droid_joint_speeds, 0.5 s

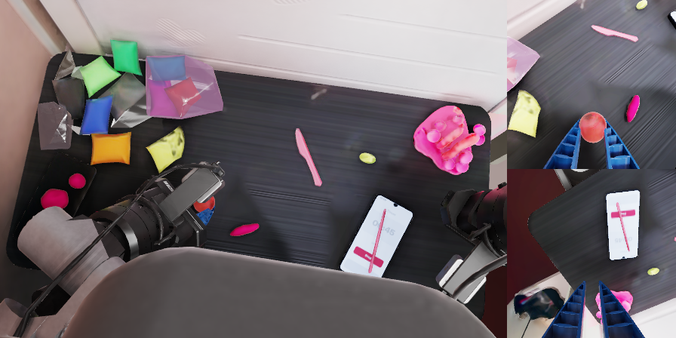R joints -37 -80 61 -118 115 -63 -11, 270 -292 132, 2 4 -100, 44 90 4, 16. L joints 15 22 -29 -118 -164 -53 -76, 257 86 61, 45 -38 -81, -64 -77 0, 26. Camera 140 -14 941, 20 3 -98, 16 -99 0

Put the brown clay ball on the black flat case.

[0.00, 0.00, 0.00, 0.00, 0.00, 0.00, 0.00, 0.82, 0.26, 0.10, 0.44, -0.12, 0.09, 0.10, -0.26, 1.00]
